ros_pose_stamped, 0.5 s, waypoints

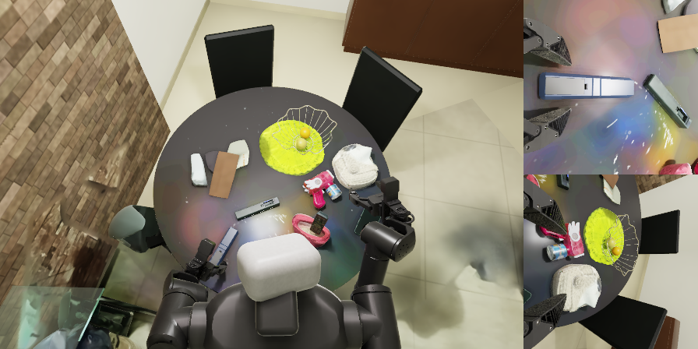R 483 -355 264, 80 17 -58, 24 -97 4, 92. L 268 213 32, 46 -26 -85, -49 -87 0, 69. Camera -19 25 1364, 45 0 -89, -1 -100 0
right_pose: {position: {x: 0.4833, y: -0.3550, z: 0.2643}, orientation: {x: -0.881, y: -0.118, z: -0.457, w: 0.037}}
right_gripper: {position: 0.0924}
left_pose: {position: {x: 0.2684, y: 0.2133, z: 0.0324}, orientation: {x: 0.931, y: -0.241, z: 0.265, w: 0.069}}
left_gripper: {position: 0.0688}

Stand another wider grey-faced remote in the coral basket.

left_pose: {position: {x: 0.2696, y: 0.2122, z: 0.0154}, orientation: {x: 0.931, y: -0.242, z: 0.264, w: 0.068}}
left_gripper: {position: 0.0683}
